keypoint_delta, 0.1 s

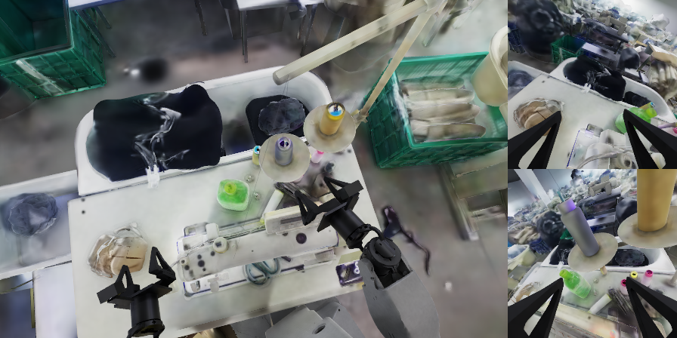R 145 704 138, -53 36 77, 84 31 44, 89. L -265 727 -32, -32 40 86, 85 -28 45, 89. Camera 1041, 0 97 26, 100 0 0

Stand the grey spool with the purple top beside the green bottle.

R499502498 L513460520546514490529504524
